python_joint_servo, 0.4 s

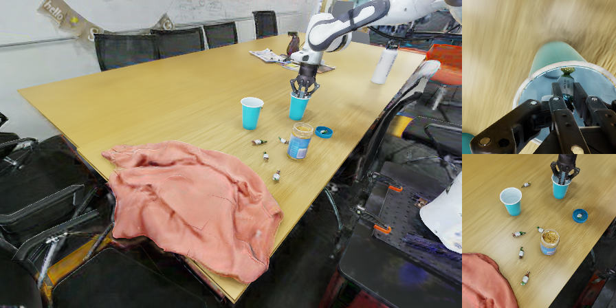R joints -58 46 35 -88 -22 120 -125, 599 -319 91, -3 13 -99, -96 -27 -1, 18. Camera 252 697 533, 46 -65 -60, -79 -61 5
arm.servo_j([-1.008, 0.798, 0.617, -1.536, -0.380, 2.101, -2.187])
arm.gripper.move(0.018)

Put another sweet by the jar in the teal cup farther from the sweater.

arm.servo_j([-0.998, 0.810, 0.617, -1.523, -0.383, 2.078, -2.215])
arm.gripper.move(0.000)
